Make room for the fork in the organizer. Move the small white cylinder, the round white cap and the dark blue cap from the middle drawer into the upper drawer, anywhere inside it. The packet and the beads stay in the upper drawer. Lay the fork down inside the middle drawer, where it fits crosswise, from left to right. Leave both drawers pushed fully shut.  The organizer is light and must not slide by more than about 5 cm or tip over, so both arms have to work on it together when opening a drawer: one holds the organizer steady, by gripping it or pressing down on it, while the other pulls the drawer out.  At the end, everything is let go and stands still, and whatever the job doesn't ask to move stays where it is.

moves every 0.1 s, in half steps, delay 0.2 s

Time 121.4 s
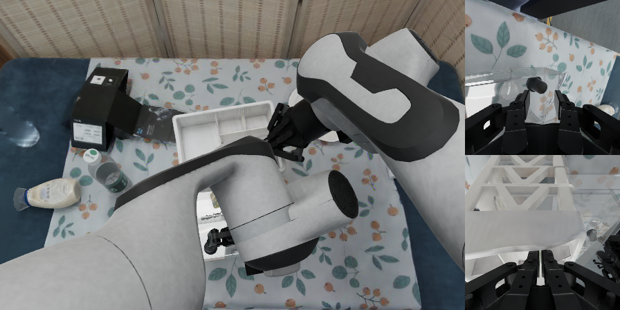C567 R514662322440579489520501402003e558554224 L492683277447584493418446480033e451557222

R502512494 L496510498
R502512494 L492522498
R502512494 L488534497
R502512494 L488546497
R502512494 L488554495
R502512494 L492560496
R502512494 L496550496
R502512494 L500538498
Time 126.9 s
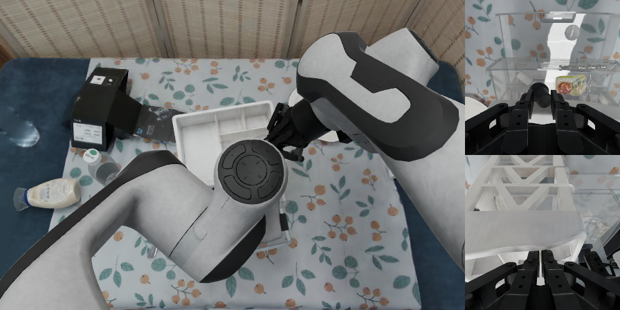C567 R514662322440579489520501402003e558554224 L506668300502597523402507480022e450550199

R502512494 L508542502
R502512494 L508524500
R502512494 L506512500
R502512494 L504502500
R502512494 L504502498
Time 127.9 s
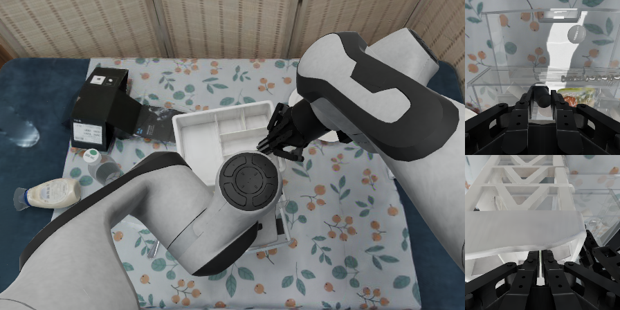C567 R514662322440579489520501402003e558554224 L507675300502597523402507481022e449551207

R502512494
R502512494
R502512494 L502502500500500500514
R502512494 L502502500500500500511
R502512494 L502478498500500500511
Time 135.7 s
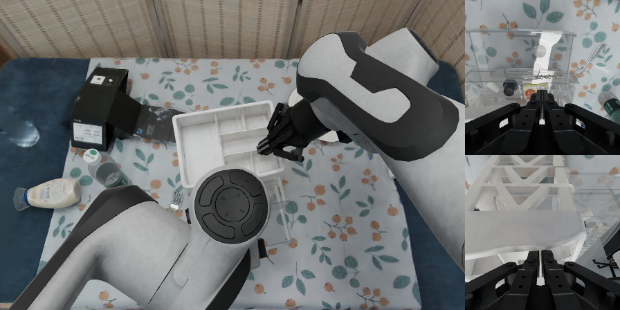C567 R514662322440579489520501402003e558554224 L494659289493597523403498477001e451551177

R502512494 L507502478496502498540
R502512494 L513502457494504496540
R502512494 L518530439492506496540
R502512494 L516554433490508495532
R502512494 L507584456494508498523
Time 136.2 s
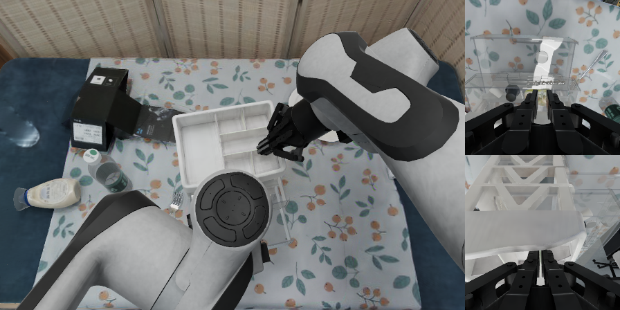C567 R514662322440579489520501402003e558554224 L497661284495598520403500476021e450551177

R502512494 L501606486498506498514
R502512494 L502604508500504498506
R502512494 L503600520
R502512494 L504588528
R502512494 L506580530
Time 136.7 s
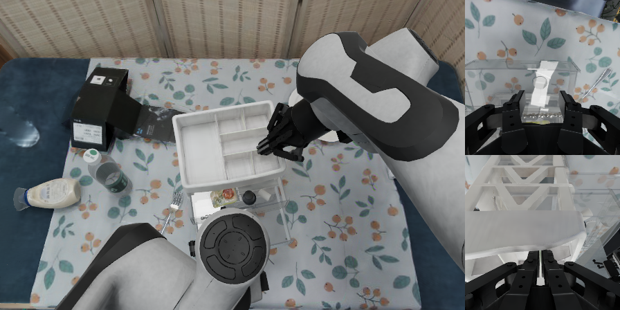C567 R514662322440579489520501402003e558554224 L496676277495598518402499478044e451551181

R502512494 L508572531
R502512494 L510568527498502494500
R502512494 L513548523498502494500
R502512494 L517532519498504494500
R502512494 L519516517498504494500
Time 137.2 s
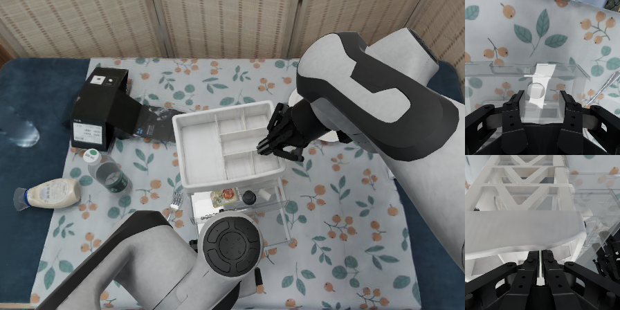C567 R514662322440579489520501402003e558554224 L494688279494598518403498478044e452550194

R502512494 L519506517500504494500
R502512494 L519502519502504496500
R502512494 L517502519
R502512494 L515504515
R502512494 L509506511
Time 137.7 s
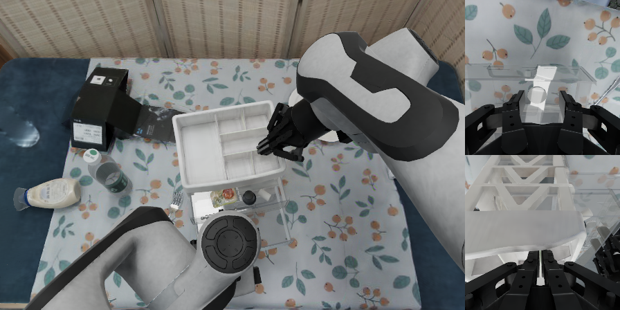C567 R514662322440579489520501402003e558554224 L496689280495598518402499479044e451550199

R502512494 L506506506
R502512494 L502504502
R502512494
R502512494
R502512494 L498496498
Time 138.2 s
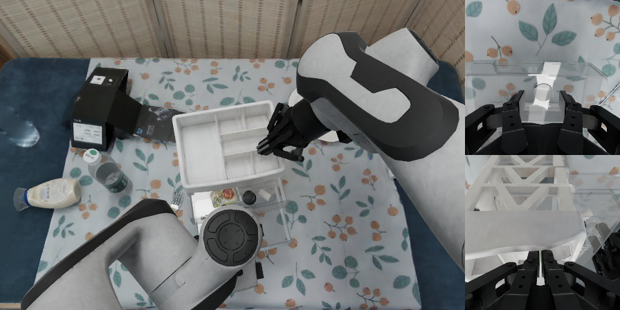C567 R514662322440579489520501402003e558554224 L497690282497598517402500479044e450551202

R502512494 L498496498
R502512494 L496496498
R502512494 L496496500
R502512494 L496496500
R502512494 L496496500
R502512494 L496496500
R502512494 L496496498
R502512494 L496498498
R502512494 L496500496
R502512494 L496502496
R502512494 L496502494
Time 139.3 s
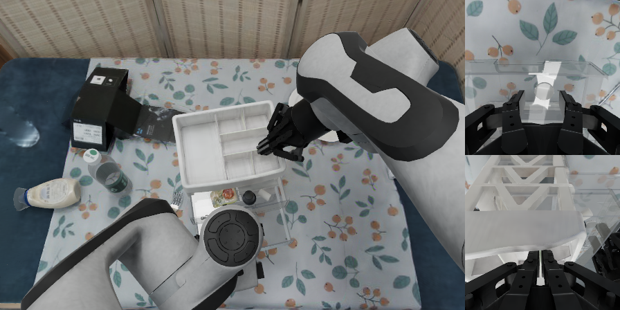C567 R514662322440579489520501402003e558554224 L497689282497598518402500479044e450551202

R502512494 L498502494
R502512494 L498502496
R502512494
R502512494
R502512494
R502512494
R502512494 L498514504
R502512494 L496530508
R502512494 L496538508
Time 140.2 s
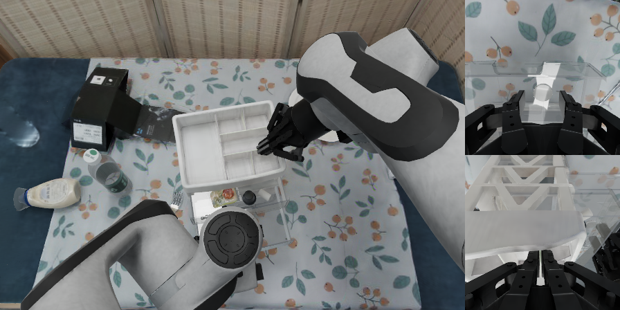C567 R514662322440579489520501402003e558554224 L497690281496598518402500479044e450551202

R502512494 L498544508
R502512494 L504544508494500494500
R504512494 L508540508494500492500
R502512494 L509530511494500492500
R502512494 L511520513496500492500
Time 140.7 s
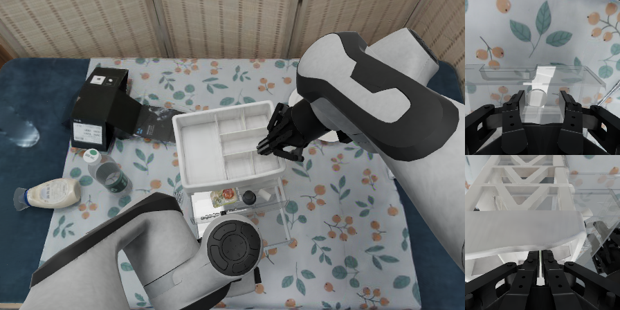C567 R514662322440579489520501402003e558554224 L495695281493598519402497479044e449551207

R504512494 L511514517496500494500
R502512494 L511510519498500494500
R502512494 L511508519498500494500
R502512494 L511508517498502494500
R502512494 L509508515
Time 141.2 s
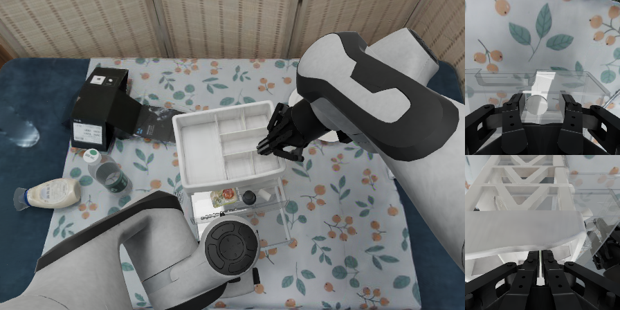C567 R514662322440579489520501402003e558554224 L495696280494598518402498479044e448552210

R502512494 L505508510
R502512494 L504506504
R504512494 L502502500
R504512494 L504504494
R502512494 L504504492
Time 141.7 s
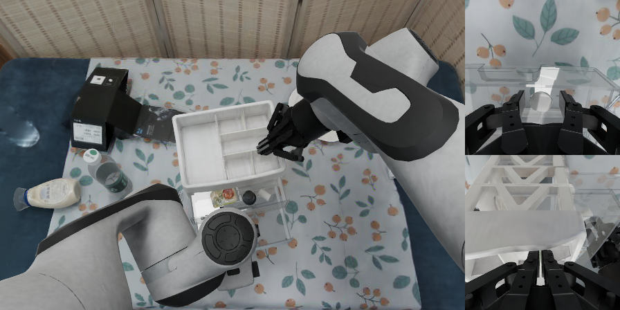C567 R514662322440579489520501402003e558554224 L496697283497598518402500479044e447553213

R502512494 L504504492
R502512494 L504502492498500500460
R504512494 L504502492498500500460
R504512494 L504502492498500500460
R504512492 L509502488498502500467
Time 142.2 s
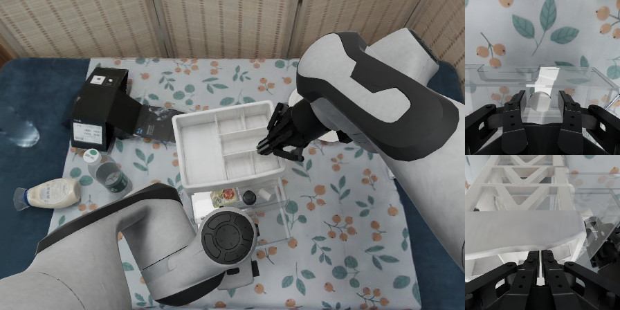C567 R514662322440579489520501402003e558554224 L495697284496598518402500478033e447553214

R504512492 L509504484498502500473
R504512492 L509504484498502500473
R504512492 L509504484498502500473
R504512492 L509504484
R504512492 L509504484
R504512492 L509504484
R504512492 L509504484
R504512492 L509504484
R504512492 L509504478
R504512492 L512504471
R504512492 L512492467494502500490
R504512492 L512480465490502497490
R504512492 L508460464488502499490
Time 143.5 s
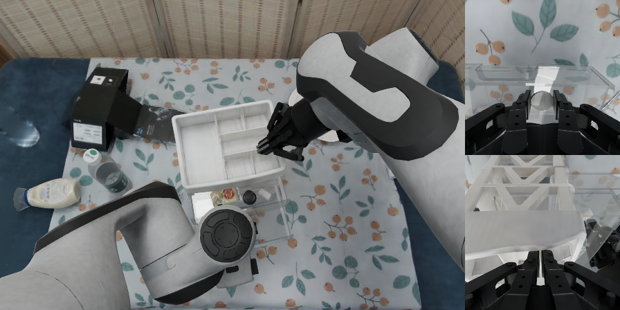C567 R514662322440579489521502402003e558554225 L496696284497598517403501478028e447553212

R505512490 L492440473490504503490
R505512490 L483410481496504506490
R505512490 L483386483502504508490
R505512490 L487366485506504508490
R505512490 L489352485508504508490
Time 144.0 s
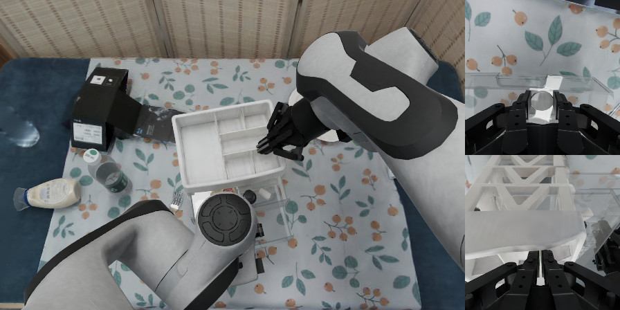C567 R514662323440579489521502402003e558554225 L499690280501600508403503477028e450551202

R505512490 L488342491510504507490
R505512490 L488338495512504505490
R505512490 L482376531512504503490
R505512490 L476418563512504503490
R505512490 L476462569506502500490
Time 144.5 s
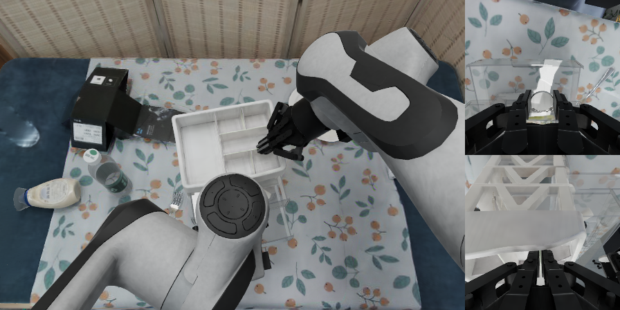C567 R514662323440579489521502402003e558554225 L498665283497599513403500478028e452550183

R505512490 L474488569502502502490
R505512490 L485500547
R505512490 L496500528
R505512490 L505518512500506500490
R505512490 L506536506502506502490
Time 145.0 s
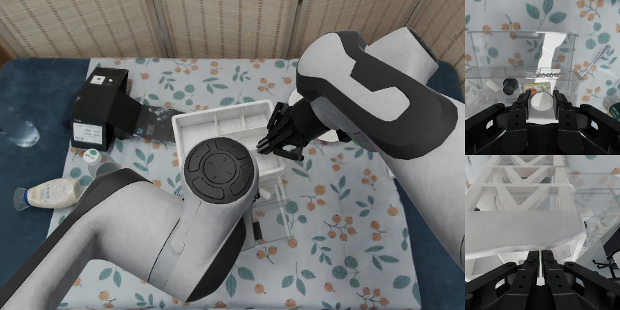C567 R514662323440579489521502402003e558554225 L494662294497599516403500476028e452550186

R505512490 L504550504502506502490
R505512490 L500562504
R505512490 L498560500
R505512490 L498554498
R505512490 L498534496
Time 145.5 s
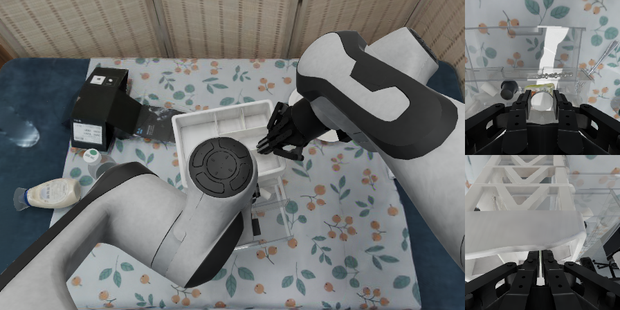C567 R514662323440579489521502402003e558554225 L494672296497599515402500480028e451550195

R505512490 L498516494
R505512490 L498502494
R505512490 L496494494506498502490
R505512490 L496492494506498502490
R505512490 L494492494506498502490
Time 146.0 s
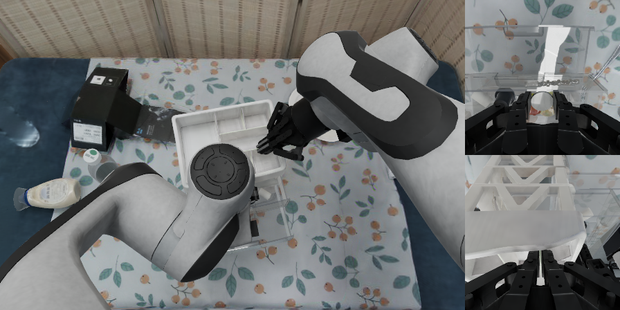C567 R514662323440579489521502402003e558554225 L495676296498599515402501480028e450550200

R505512490 L492492494504498504490
R505512490 L490492493
R505512490 L490492495
R505512490 L492494496
R505512490 L494496498
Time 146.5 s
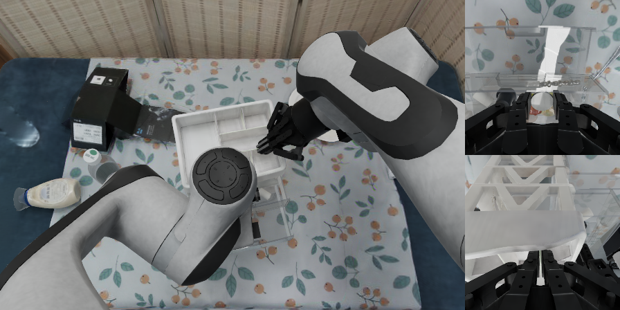C567 R514662323440579489521502402003e558554225 L495675295497599516402501479028e450550199

R505512490
R505512490
R505512490
R505512490
R505512490
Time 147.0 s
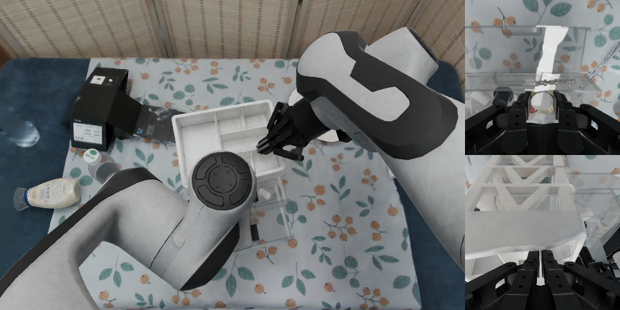C567 R514662323440579489521502402003e558554225 L494675295496598517402500479028e451550197

R505512490
R505512490
R505512490
R505512490
R505512490 L504502500
R505512490 L504502502
R505512490 L504502502
R505512490 L504502502
R505512490 L504500502
R505512490 L504500502
R505512490 L504500502
R505512490 L504498502
R505512490
R505512490
R505512490
R505512490
R505512490
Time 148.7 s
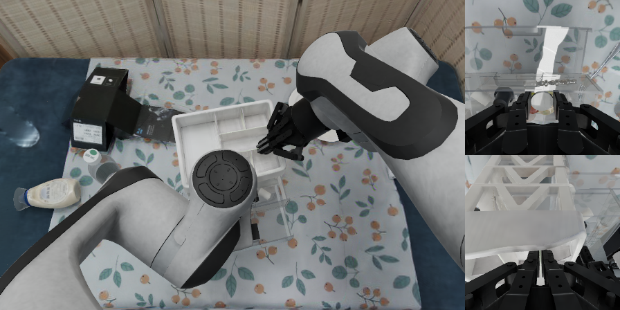C567 R514662323440579489521502402003e558554225 L494675295496599517402500479028e451550197

R505512490 L500500500500500500514
R505512490 L500500500500500500511
R505512490 L500476498500500500511
R505512490 L500452496500500500505
R505512490 L513414481502498496500
R505512490 L524382465506498494500
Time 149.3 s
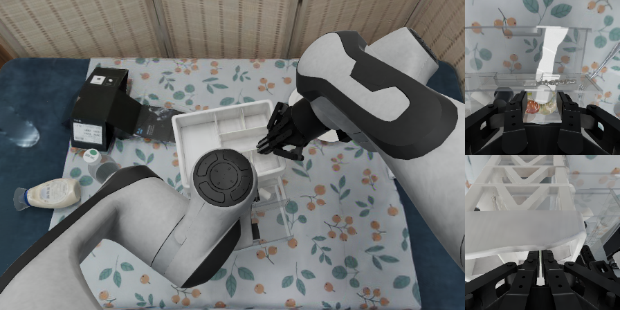C567 R514662323440579489521502402003e558554225 L494674295496599516402499478039e451550195

R505512490 L554412429515494487486
R505512490 L578454400521490481486
R505512490 L555532413527492484489
R505512490 L517596443533492488500
R505512490 L478600503530498494500
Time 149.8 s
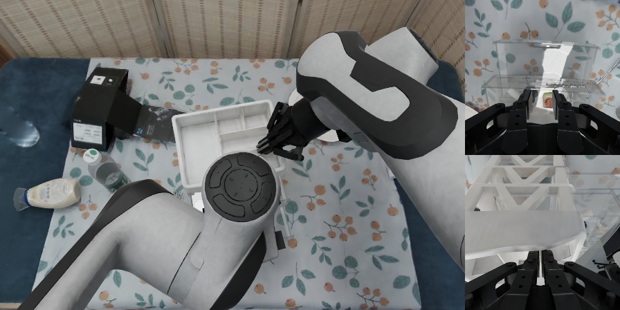C567 R514662323440579489521502402003e558554225 L508664285504597523404510474025e453551184

R505512490 L457578550524502495500
R505512490 L457542586520506497500
R505512490 L466518602518508495500
R505512490 L481510583512506495500
R505512490 L494504562508504494500
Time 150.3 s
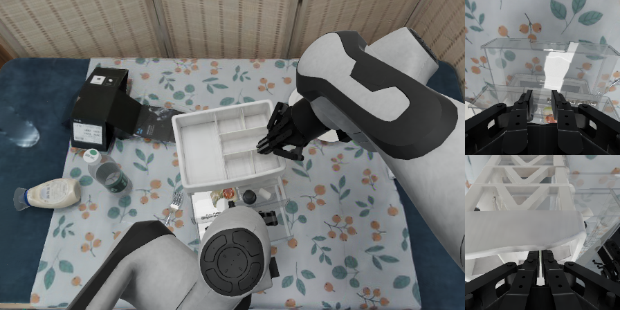C567 R514662323440579489521502402003e558554225 L503675291505593536403514478025e455551188

R505512490 L502502542504502494500
R505512490 L504498530504502496500
R505512490 L502498526
R505512490 L501498524
R505512490 L501498518
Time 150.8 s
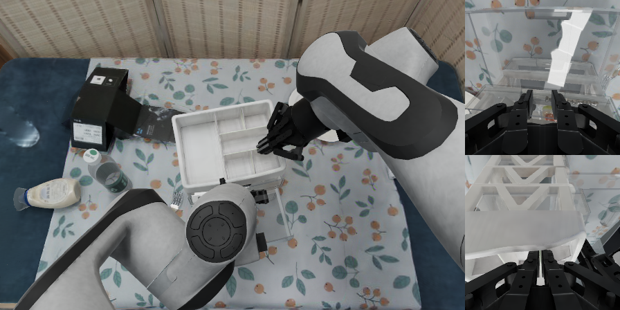C567 R514662323440579489521502402003e558554225 L501676300506592538403515480025e454551198

R505512490 L501498514
R505512490 L504498508
R505512490 L504498506
R505512490 L502498504
R505512490
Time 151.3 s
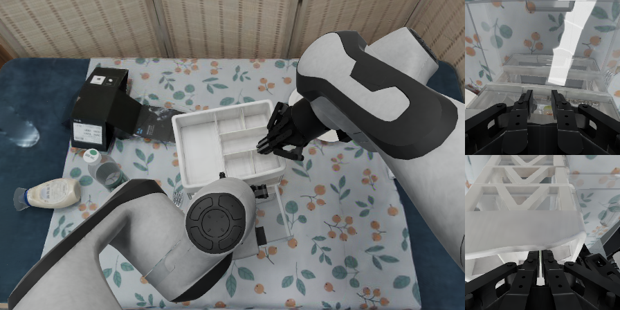C567 R514662323440579489521502402003e558554225 L501676302507592538403515480025e453551200

R505512490
R505512490
R505512490 L495496478498510500506
R505512490 L491492453492518504506
R505512490 L450492429481532509505
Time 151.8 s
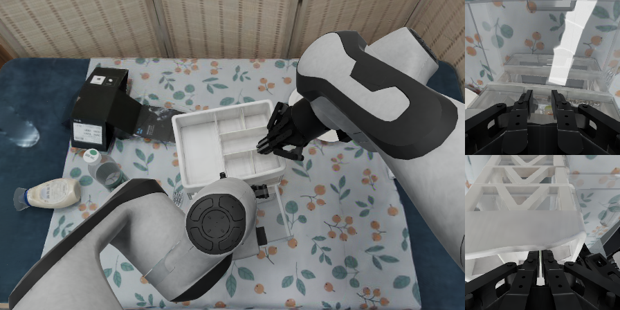C567 R514662323440579489521502402003e558554225 L501675302507592539403516480027e453551199

R505512490 L407492410475542517500
R505512490 L365490418475546519500
R505512490 L340486429475548517500
R505512490 L333492446473548514500
R505512490 L336502454471550514500
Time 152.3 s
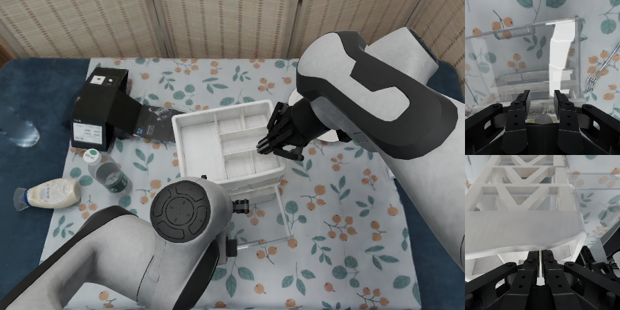C567 R514662323440579489521502402003e558554225 L482676292506597521400505503031e449550192

R505512490 L359530482469552512500
R505512490 L379556507467556512500
R505512490 L423586520473544508500
R505512490 L462608526478530503500
R505512490 L495606522484518499500
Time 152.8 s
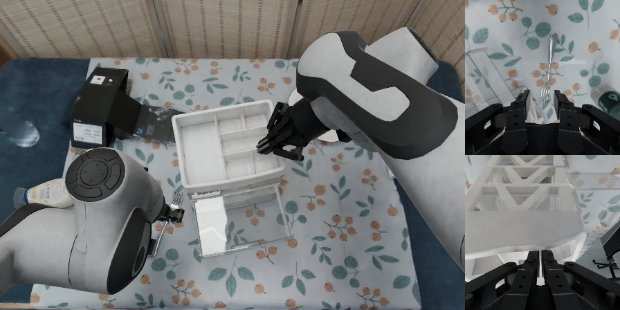C567 R514662323440579489521502402003e558554225 L456681291499600507404498528031e444550194

R505512490 L511596519490512497500
R505512490 L511562513494508496500
R505512490 L507532510
R505512490 L504510508
R505512490 L500498506
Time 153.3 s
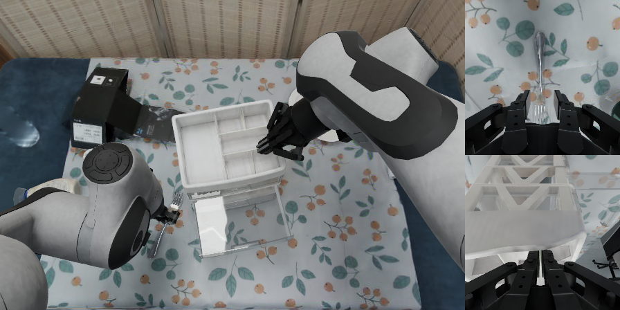C567 R514662323440579489521502402003e558554225 L456697293500600500406500535031e441552212

R505512490 L498496504
R505512490 L498496500
R505512490
R505512490
R505512490 L502498496
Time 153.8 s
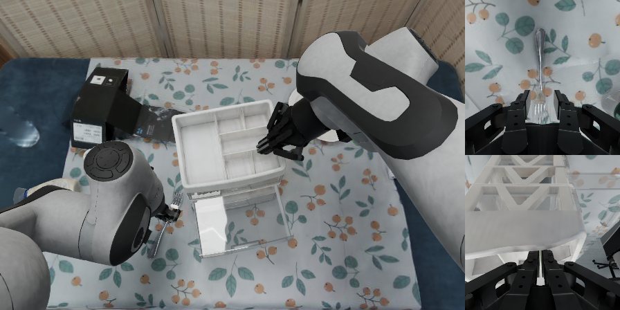C567 R514662323440579489521502402003e558554225 L455697295501600501406500535031e440552214

R505512490 L504498496
R505512490 L504498496
R505512490 L502498496
R505512490
R505512490
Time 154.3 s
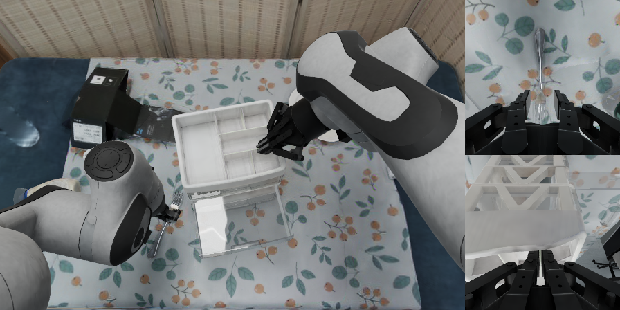C567 R514662323440579489521502402003e558554225 L456697294501600500407500536031e441552214

R505512490
R505512490
R505512490
R505512490 L502520498
R505512490 L504540498
R505512490 L506564498500498500500
R505512490 L506584500
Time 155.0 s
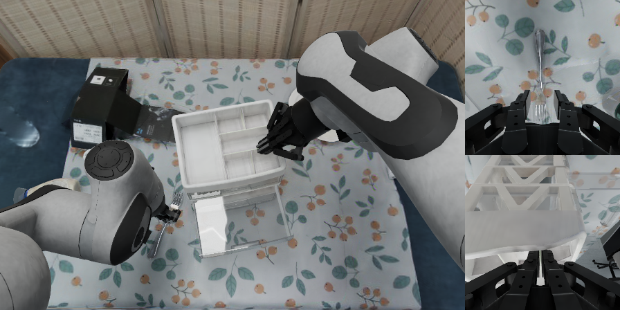C567 R514662323440579489521502402003e558554225 L456697294500600500407501536031e440553216

R505512490 L508590500
R505512490 L510586503
R505512490 L510566505
R505512490 L512548509502494500500
R505512490 L511534513504494500500
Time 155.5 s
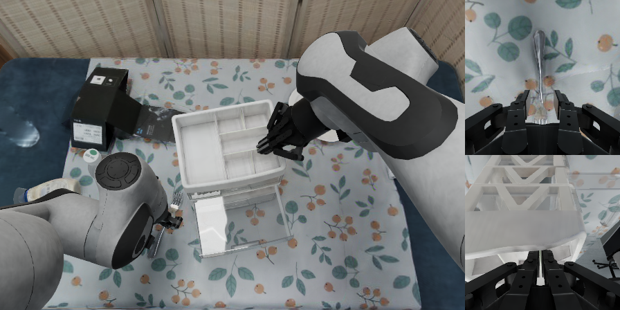C567 R514662323440579489521502402003e558554225 L455709292500600498407500537031e439556224

R505512490 L511526513504496500500
R505512490 L511524511504496498500
R505512490 L510524509504496498500
R505512490 L508522508504496498500
R505512490 L508520508504496498500
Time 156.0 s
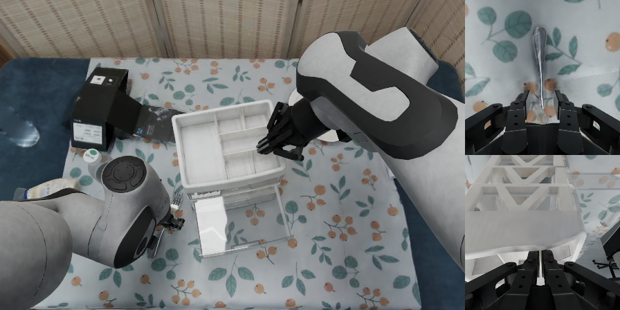C567 R514662323440579489521502402003e558554225 L456712293499600498407500537031e439559229

R505512490 L510516509504496498500
R505512490 L510514509
R505512490 L510514509
R505512490 L510514507
R505512490 L508514504
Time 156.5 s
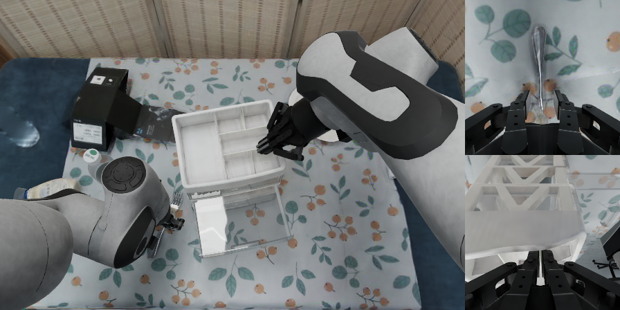C567 R514662323440579489521502402003e558554225 L456713293500600499407500537031e439559230

R505512490 L506510502
R505512490 L504506502
R505512490
R505512490
R505512490
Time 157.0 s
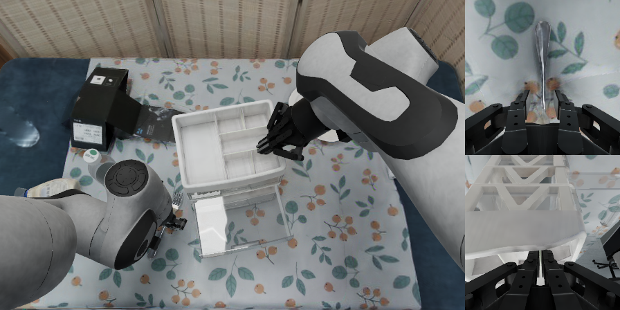C567 R514662323440579489521502402003e558554225 L457715294500600500406500535031e439560231

R505512490 L500498502
R505512490 L500496500
R505512490
R505512490
R505512490 L500498498500500500469
R505512490 L500498496500500500469
R505512490 L500498496500500500472
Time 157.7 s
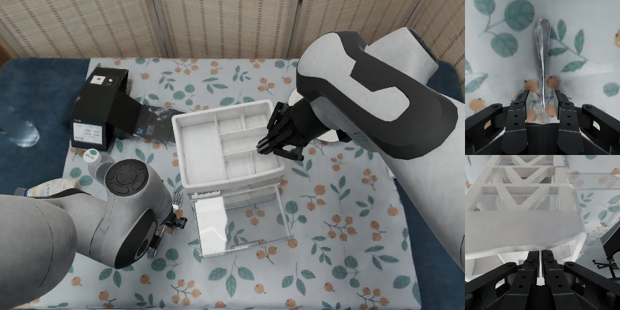C567 R514662323440579489521502402003e558554225 L457715294500600500406500535029e439560232

R505512490 L502498494498500500481
R505512490 L505474490498496500489
R505512490 L505448488498492500490
R505512490 L505412478498466500490
R505512490 L504382466498444502490
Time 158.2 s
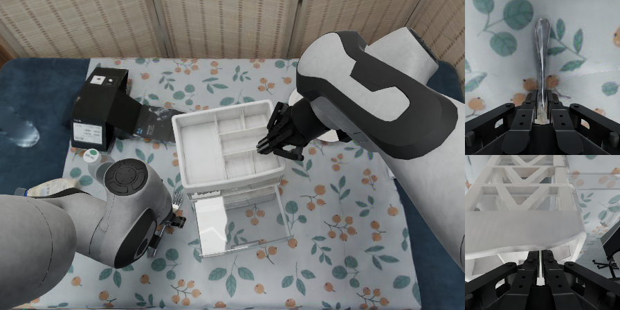C567 R514662323440579489521502402003e558554225 L457714294501600500406500534010e439559229

R505512490 L503364452498424502490
R505512490 L502358438500414502490
R505512490 L500362428500408502490
R505512490 L500366424500406502490
R505512490 L512382425500406502490
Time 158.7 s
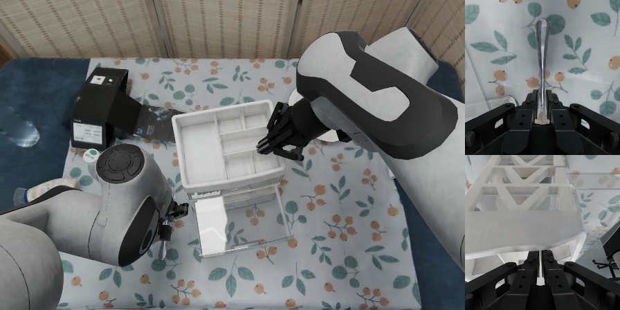C567 R514662323440579489521502402003e558554225 L460695292501600500400501491010e442553212

R505512490 L524396429500406502490
R505512490 L544424436500404502490
R505512490 L559446441498404500490
R505512490 L571468448498404500490
R505512490 L577484452498404500490
